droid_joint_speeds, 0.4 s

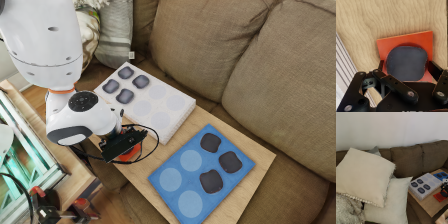R joints -29 65 -2 -140 -5 205 -103, 272 -161 200, -1 0 -100, -98 21 1, 87. Camera 278 -518 880, 30 42 -86, 70 -71 -11

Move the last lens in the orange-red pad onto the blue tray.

[0.02, -0.02, 0.00, -0.02, 0.01, 0.00, 0.00, 0.32]
